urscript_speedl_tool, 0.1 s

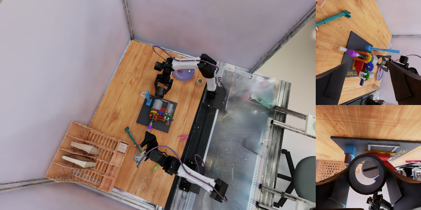R 22 1262 507, -22 89 -40, 95 9 -31, 70. L -63 1127 142, -66 47 59, -8 -82 56, 84. Camera 1349, 0 95 30, 100 0 0

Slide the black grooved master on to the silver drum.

speedl(in_tool([0.000, 0.000, 0.000, 0.00, 0.02, -0.03]), a=5) # right
rq_move(167) # right
speedl(in_tool([0.000, 0.000, 0.000, 0.00, 0.00, 0.00]), a=5) # left
rq_move(1) # left
